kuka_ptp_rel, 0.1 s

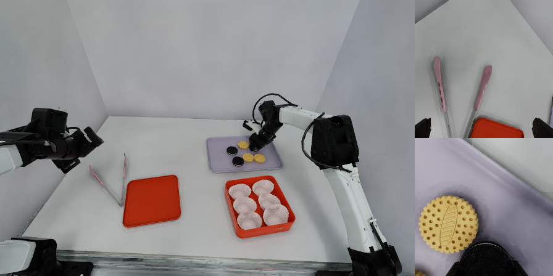R joints 16 146 125 -50 -8 -23, 538 -217 17, 26 23 -94, 64 -77 0, 46. L joints -5 62 46 -30 -2 -46, 314 389 182, 69 0 -72, 49 -73 47, 96. Camera -167 -9 655, 76 1 -64, 3 -100 1

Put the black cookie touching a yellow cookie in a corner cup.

R: PTP_REL {A1 0.36, A2 -1.28, A3 -0.05, A4 -1.39, A5 0.21, A6 0.81}
R: GRIP(30.4)
